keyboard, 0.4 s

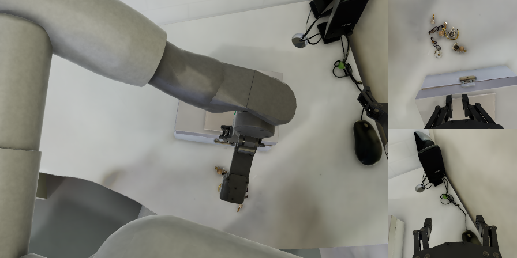R 368 692 241, 16 57 81, 98 1 -21, 72. L 94 780 170, 0 100 0, -98 0 21, 17. Camera 917, 0 97 25, 100 0 0

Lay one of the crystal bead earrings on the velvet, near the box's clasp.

L> a7 f42 s57 e15 x1
